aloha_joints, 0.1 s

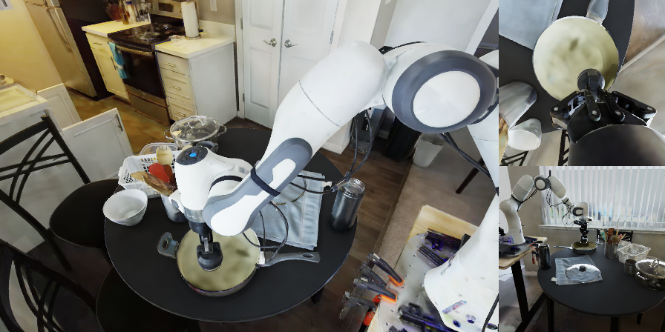R joints 13 41 16 -101 -14 141 -15, 580 310 152, -1 2 -100, -78 62 2, 20. Camera 204 552 830, 50 -58 -65, -76 -65 -1
[0.235, 0.721, 0.273, -1.770, -0.237, 2.465, -0.263, 0.22]

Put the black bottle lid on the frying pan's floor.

[0.291, 0.881, 0.228, -1.649, -0.280, 2.504, -0.239, 0.00]
